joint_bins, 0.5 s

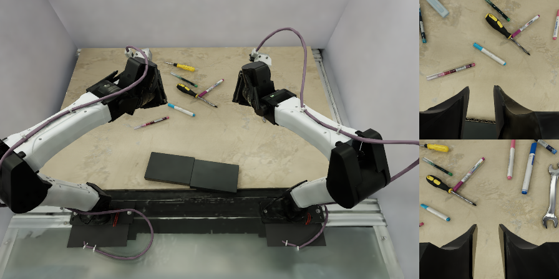R joints 27 78 55 -12 16 28, 360 -148 163, 81 11 -58, -3 -97 -24, 30. L joints -37 77 65 -31 -22 -35, 323 123 196, 76 -10 -64, 6 -97 22, 35. Camera -186 -36 830, 49 -1 -87, -1 -100 0

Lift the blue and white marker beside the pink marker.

107 183 178 92 130 126 86 107 167 167 120 126 119 101
